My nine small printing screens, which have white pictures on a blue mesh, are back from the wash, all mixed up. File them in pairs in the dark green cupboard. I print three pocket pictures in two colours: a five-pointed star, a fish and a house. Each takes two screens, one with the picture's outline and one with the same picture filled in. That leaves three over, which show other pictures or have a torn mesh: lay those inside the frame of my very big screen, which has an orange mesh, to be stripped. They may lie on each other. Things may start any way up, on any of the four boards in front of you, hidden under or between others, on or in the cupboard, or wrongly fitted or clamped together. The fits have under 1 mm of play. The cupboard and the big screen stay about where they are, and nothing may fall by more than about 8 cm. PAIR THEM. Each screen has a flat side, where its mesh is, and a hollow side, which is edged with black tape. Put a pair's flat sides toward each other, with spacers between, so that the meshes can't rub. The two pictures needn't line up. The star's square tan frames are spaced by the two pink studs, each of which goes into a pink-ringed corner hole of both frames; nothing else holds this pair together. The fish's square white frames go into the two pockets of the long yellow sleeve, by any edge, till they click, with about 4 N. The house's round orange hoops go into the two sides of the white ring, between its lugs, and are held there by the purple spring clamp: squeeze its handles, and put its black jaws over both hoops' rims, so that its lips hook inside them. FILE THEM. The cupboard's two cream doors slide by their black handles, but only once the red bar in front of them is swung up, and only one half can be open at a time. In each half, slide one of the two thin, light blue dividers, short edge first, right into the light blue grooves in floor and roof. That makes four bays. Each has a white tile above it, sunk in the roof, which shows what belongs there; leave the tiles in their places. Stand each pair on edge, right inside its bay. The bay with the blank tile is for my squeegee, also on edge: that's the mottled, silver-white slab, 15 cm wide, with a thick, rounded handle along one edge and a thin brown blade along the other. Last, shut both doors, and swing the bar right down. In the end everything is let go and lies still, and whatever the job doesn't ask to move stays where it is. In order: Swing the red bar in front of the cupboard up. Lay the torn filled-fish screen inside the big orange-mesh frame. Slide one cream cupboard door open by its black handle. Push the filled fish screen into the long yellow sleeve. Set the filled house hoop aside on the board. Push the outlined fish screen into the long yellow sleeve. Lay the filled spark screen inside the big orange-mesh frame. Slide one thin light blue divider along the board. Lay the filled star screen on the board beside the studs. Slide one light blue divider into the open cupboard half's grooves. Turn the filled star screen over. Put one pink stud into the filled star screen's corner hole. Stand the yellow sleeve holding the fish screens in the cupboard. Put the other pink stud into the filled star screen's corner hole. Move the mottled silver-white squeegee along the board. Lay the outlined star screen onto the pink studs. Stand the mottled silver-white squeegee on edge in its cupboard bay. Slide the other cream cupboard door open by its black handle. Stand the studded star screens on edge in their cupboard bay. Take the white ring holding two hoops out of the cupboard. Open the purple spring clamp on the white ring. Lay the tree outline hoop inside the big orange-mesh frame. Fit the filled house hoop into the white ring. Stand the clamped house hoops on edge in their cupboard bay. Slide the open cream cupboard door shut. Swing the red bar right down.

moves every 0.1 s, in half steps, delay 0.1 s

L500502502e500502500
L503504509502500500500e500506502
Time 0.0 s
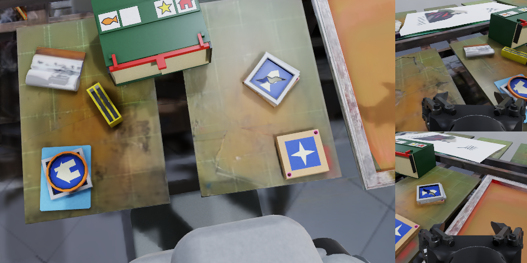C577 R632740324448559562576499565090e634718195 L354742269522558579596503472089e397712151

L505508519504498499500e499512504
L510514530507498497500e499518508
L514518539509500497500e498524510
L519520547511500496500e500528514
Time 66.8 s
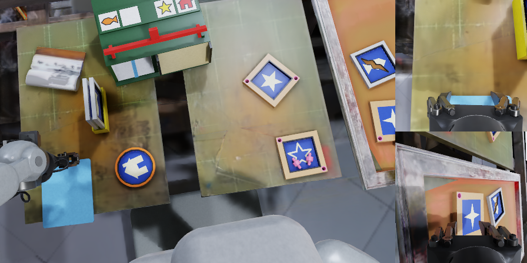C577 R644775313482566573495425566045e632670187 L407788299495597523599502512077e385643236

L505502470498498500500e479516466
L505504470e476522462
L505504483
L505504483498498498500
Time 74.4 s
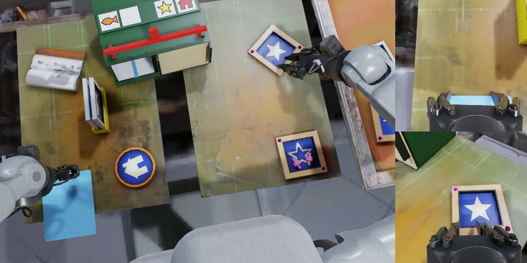C577 R561781373454581535564503577033e638685270 L408788291495597522599502515077e380647225

R521496558 L503502496
R515498547499498496500e473474540 L503502496
R510498540e474474538 L503502496
R512494538 L503502496
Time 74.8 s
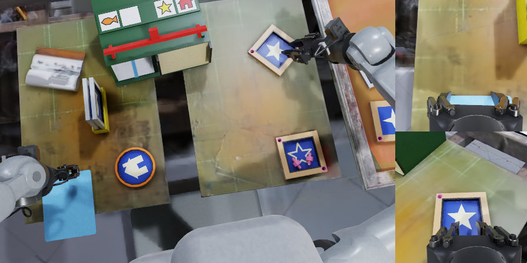C577 R565780383454582534563503578033e634683277 L408788291495597522599502515077e380647225

R510496530 L503502496
R509500522 L503502496
R506502515 L503502496
R504502513 L503502496
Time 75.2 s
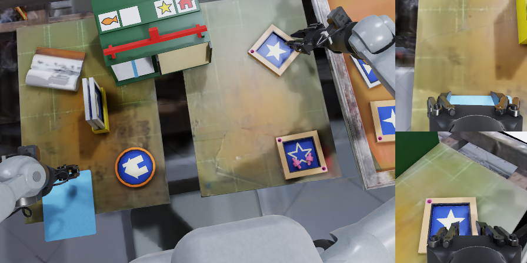C577 R566779389454582534563502578033e630680282 L408788291495597522599502515077e380647225

R504502511500498500500e485486516 L503502496
R504502511e485484516 L503502496
R508500513 L503502496
R504496513 L503502496
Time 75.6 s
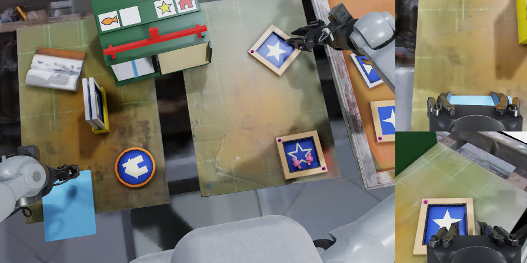C577 R567779391454582534562503578033e629679284 L408788291495597522599502515077e380647225

R503498507 L503502496
L503502496
L503502496
L503502496
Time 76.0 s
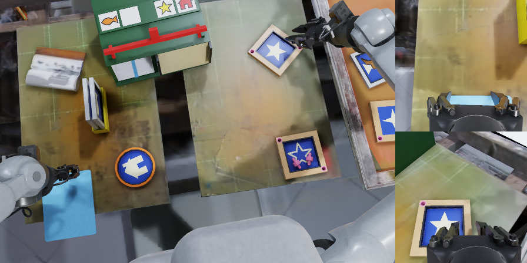C577 R568779392454582534562502578033e628678285 L408788291495597522599502515077e380647225

L503502496
L503502496
L503502496
L503502496
L503502496
R498512502 L503502496
R495522503 L503502496
R495526503 L503502496
R497520504 L503502496
R497514504 L503502496
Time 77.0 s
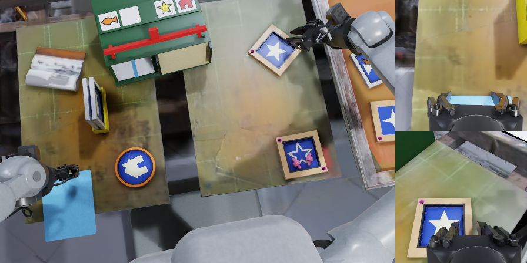C577 R567783393454582534562503579033e627679287 L408788291495597522599502515077e380647225

R497512504 L503502496
R497510504 L503502496
R497510504 L503502496
R497510506 L503502496
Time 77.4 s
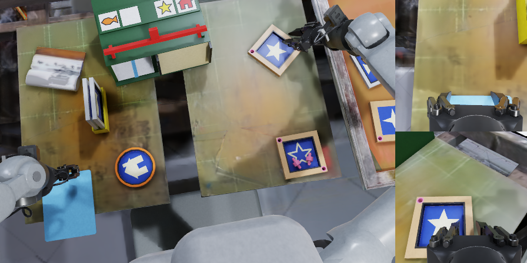C577 R566785393454582534562503579033e626680288 L408788291495597522599502515077e380647225

R497508504e490496511 L503502496
R499504504e493494507 L503502496
L503502496
L503502496
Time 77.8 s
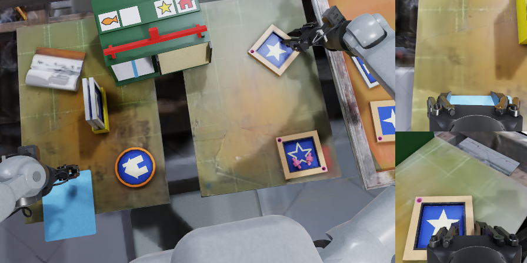C577 R565786393454582534562503579033e625679289 L408788291495597522599502515077e380647225

L503502496
L503502496
L503502496
L503502496
L503502496
R500500500498500500467 L503502496
R500500500498500500467 L503502496
R498500500500500500479 L503502496
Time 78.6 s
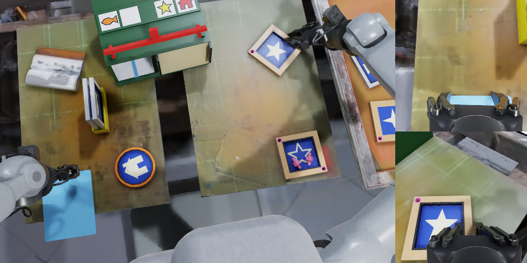C577 R566786394454582534562503578019e625679289 L408788291495597522599502515077e380647225

R498500498500500500483 L503502496
R498500498500500500483 L503502496
R500500498500500500483 L503502496
L503502496
